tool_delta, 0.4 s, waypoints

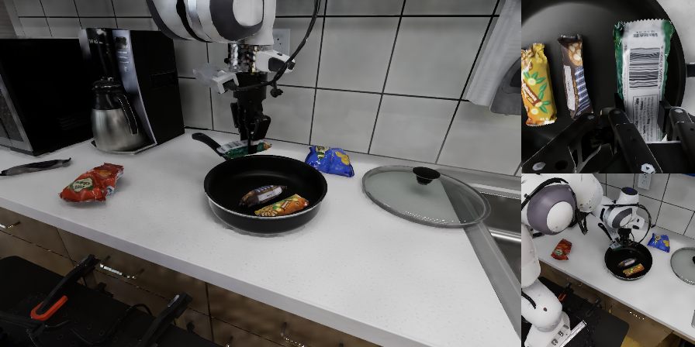R -24 226 558, -2 100 4, -52 -5 85, 32. Camera 347, 1 47 88, 100 -2 0

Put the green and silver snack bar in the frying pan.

R485495573502501496468
